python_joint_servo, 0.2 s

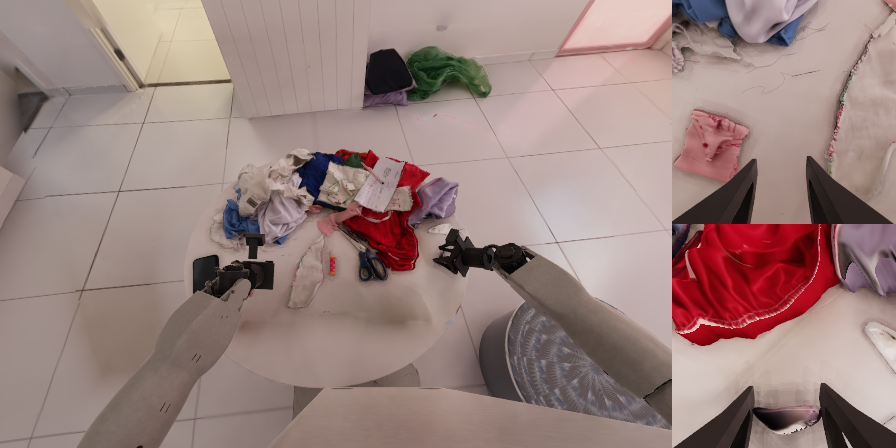R joints -1 -48 33 86 -18 -13 34, 485 -256 27, 37 58 -72, 84 -54 0, 45. L joints -19 38 -13 -116 64 54 -39, 407 276 111, 43 -3 -90, -6 -100 1, 35. Torso joints -275. Base. Head 0 62. Camera 162 60 845, 47 2 -88, 0 -100 -2
right.servo_j([-0.019, -0.834, 0.575, 1.502, -0.314, -0.226, 0.588])
right.gripper.move(0.045)
left.servo_j([-0.334, 0.660, -0.223, -2.031, 1.117, 0.935, -0.675])
left.gripper.move(0.035)
torso.move(-0.275)
base.move(0.000, 0.000, 0.000)
head.move(0.000, 1.081)

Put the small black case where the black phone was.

right.servo_j([-0.027, -0.831, 0.579, 1.487, -0.307, -0.225, 0.590])
right.gripper.move(0.035)
left.servo_j([-0.237, 0.721, -0.322, -2.033, 1.293, 0.939, -0.832])
